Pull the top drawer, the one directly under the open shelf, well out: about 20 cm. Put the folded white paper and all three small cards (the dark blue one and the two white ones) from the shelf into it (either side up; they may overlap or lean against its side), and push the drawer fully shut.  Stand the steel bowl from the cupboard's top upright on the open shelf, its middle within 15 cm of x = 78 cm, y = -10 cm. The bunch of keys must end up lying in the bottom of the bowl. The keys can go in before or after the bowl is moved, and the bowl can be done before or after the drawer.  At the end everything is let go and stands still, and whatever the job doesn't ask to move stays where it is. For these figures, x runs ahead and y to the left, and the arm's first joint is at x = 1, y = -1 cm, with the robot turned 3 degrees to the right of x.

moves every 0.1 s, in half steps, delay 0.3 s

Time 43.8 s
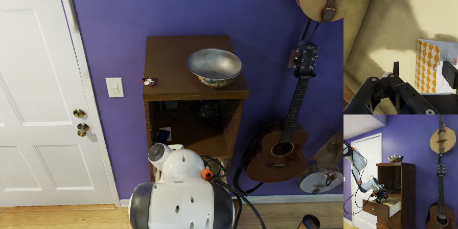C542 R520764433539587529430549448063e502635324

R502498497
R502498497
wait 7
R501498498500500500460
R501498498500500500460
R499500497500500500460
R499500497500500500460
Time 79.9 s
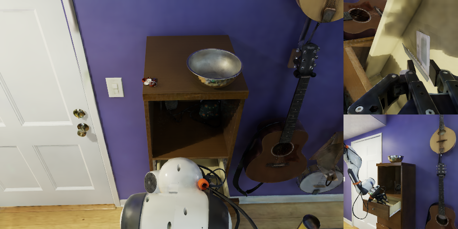C542 R532758427559566547449576459025e499633317

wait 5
R485482486
R469464474
R462448458499502506500
R466436444498506511500
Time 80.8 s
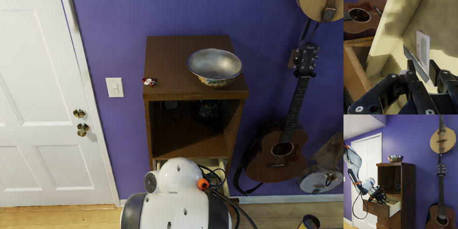C542 R532758427559566547449576459025e499633317

R479432431496510521500
R490432424496514533500
R499434420495518539500
R503434422498518541500
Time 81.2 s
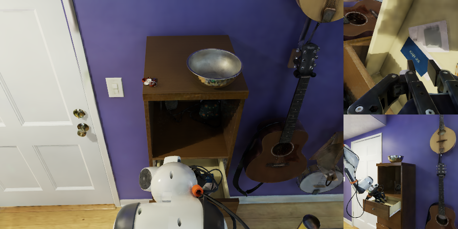C542 R527754423558569544442572462025e496633309

R499438425500518542500
R496440425499518544500
R493450419497518543500
R487458417497518543500
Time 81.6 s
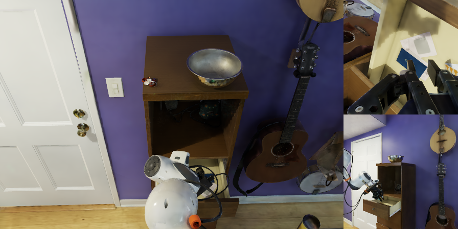C542 R527746414548581534425558469025e493633293

R478472409499518544500
R473486402499518544500
R468496399499518544500
R467500400501518545500
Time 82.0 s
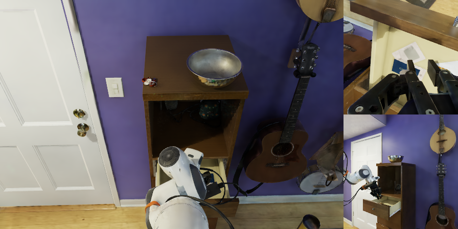C542 R527740404535590527411541478025e496635279

R475498429504510533500
R481516451505506526500
R486532466504504521500
R488538474503504518500
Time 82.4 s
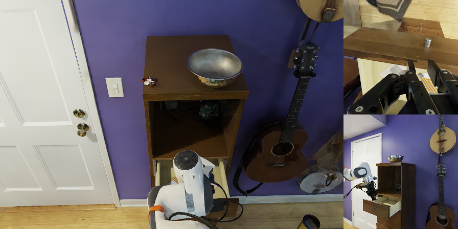C542 R523740389516597520402517492025e501642263

R492540486502502515500
R494532499504500512500
R497528505506500509500
R499524509508498507500
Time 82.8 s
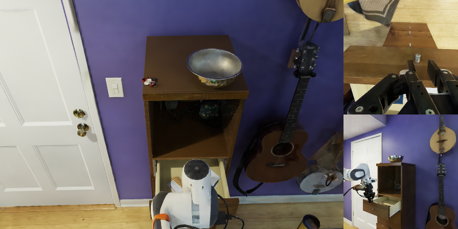C542 R521744382506598519400507497025e503645257

R500522512506498506500
R502522513506498506500
R502520513506498506500
R502520513506498506500
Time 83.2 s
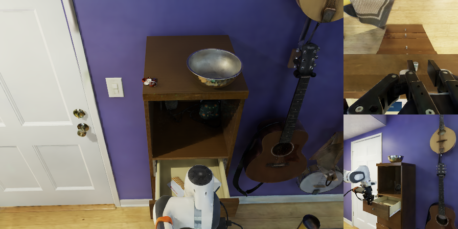C542 R520749381503598518400503499025e504645257

R502516513506498506500
R502508513505496503500
R502504513506496501500
R503500514506496501500
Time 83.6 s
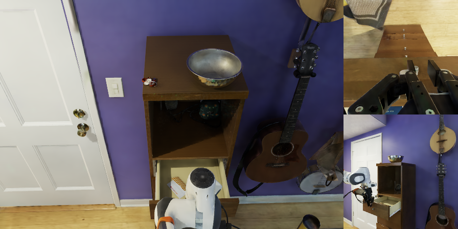C542 R520752381501598518400501500025e504644259

R503498514506496501500
R503498514506496501500
R503500511504496500500
R500500507
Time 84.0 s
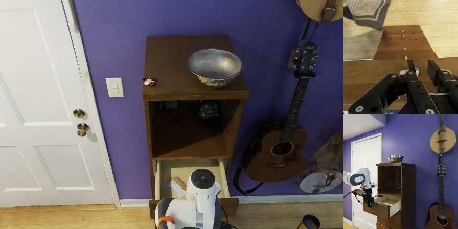C542 R520753381500598518400500501025e505644260

hold
hold
hold
hold
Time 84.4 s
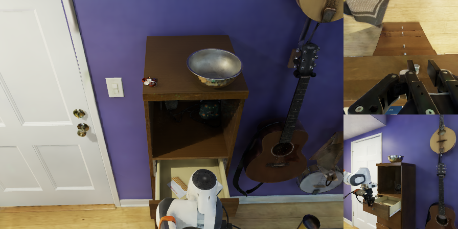C542 R520753382500598520400500499025e505644260

hold
R501500529502500501500
R500500558
R499502563502500501500
R503502579500502500500
R506504590501502498500
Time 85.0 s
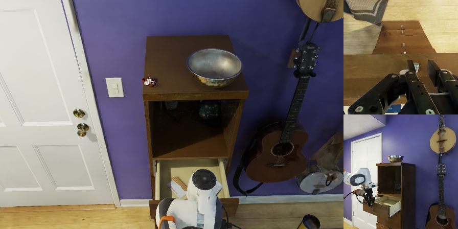C542 R520753384499598522400500499025e506643262

R507502581
R507500593
R506500602501504498500
R506498590
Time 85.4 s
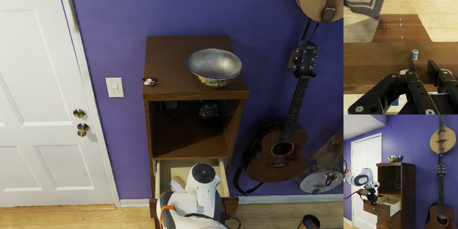C542 R519753393498597524400499497025e509638272

R505498599503504499500
R505498604
R506498590
R506498597504502498500
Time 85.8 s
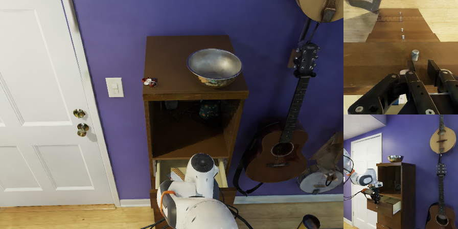C542 R519753403498597525400499497025e510635285

R505498604
R505498592
R505498599505500496500
R505498599
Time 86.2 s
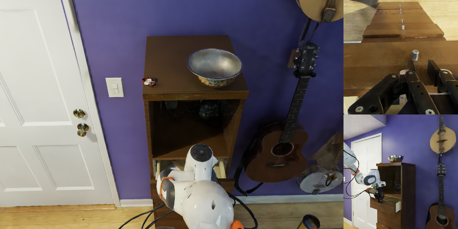C542 R519754414498596526400498499025e509633297

R504498589
R506498583
R506498576
R504496559
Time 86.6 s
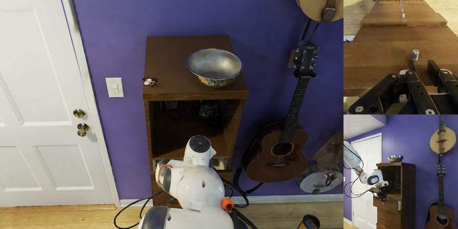C542 R519754426498596528400499499025e507633308

R503496553
R502494548
R502494543
R502494536
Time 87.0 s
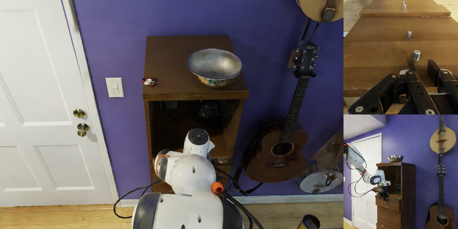C542 R519754434499596529400500499025e504633316

R501494533
R500492531
R499492532
R498492534
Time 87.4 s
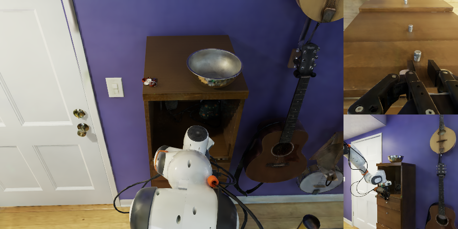C542 R520754438500596529400500499025e503634320

R500492531
R499490532
R499488532
R497488531
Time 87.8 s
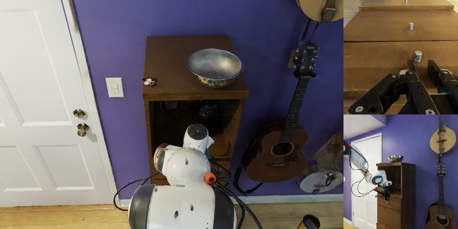C542 R520755439500596529400500499025e502635321

R497486531
R497486531
R497486531
R497486531
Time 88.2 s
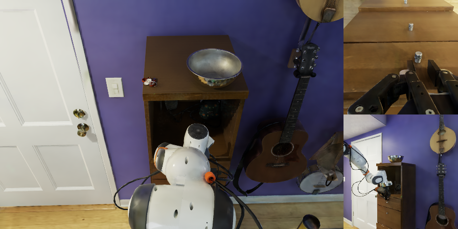C542 R520755439499596528400500499025e502635322

R497486531
R498474503504496498515
R496460476504492498515
R495454462503488495512
R490436435503484495500
R485424409501482494500
R474402405500476493500
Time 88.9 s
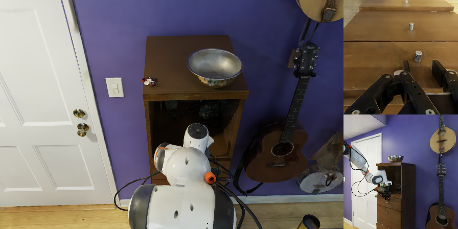C542 R520754439500596528400501496039e503634320

R462380409501470491500
R450358425505466489500
R447346437504462486500
R447344445506458483500
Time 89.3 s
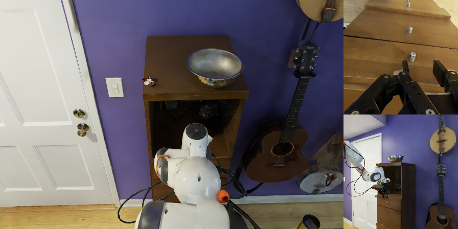C542 R518745432501596529401505484040e507633308

R451344449504456481500
R453342458504456479500
R455342463504456479500e515520429
R455342470505456477500e509516450
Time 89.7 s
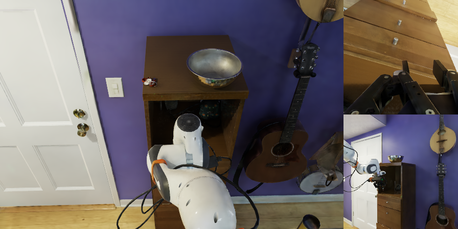C542 R509724425499595532407511466040e512634289

R456344476505458477500
R453346485502460478500
R452346494501460479500
R452346502501462479500
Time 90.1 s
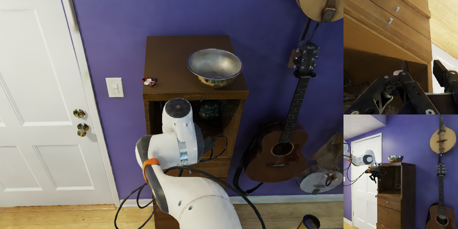C542 R500702421499594535418520446040e515637279

R451346508501464479500
R449346511501464479500
R446346516501464479500
R445346518501464479500
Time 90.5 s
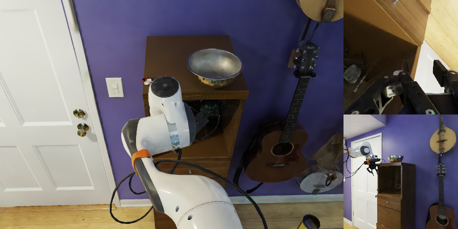C542 R492681420499592538434528430040e516637278

R444346520500464481500
R447354529500466481500
R451362538499468483500
R466392559498472485500
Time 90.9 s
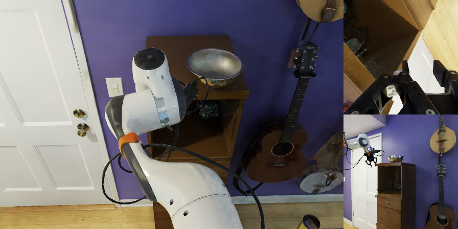C542 R484659422499591541452536420040e515636284

R480418575497476486500
R490444578496482488500
R499462574496486491500
R502470562497490493500
